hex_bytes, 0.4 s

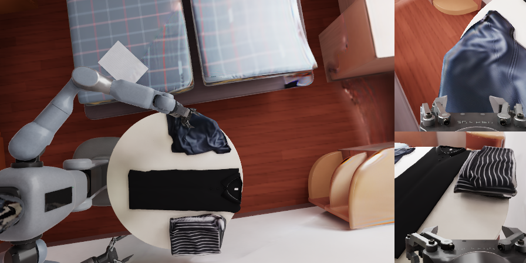R -375 1265 -530, 76 59 26, 31 1 -95, 103. L -28 1342 136, 48 85 -21, -40 0 -91, 71. Camera 1389, -2 100 6, 100 2 0

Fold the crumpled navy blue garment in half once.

80080080080080080000085A7BF8877F77D180E51C
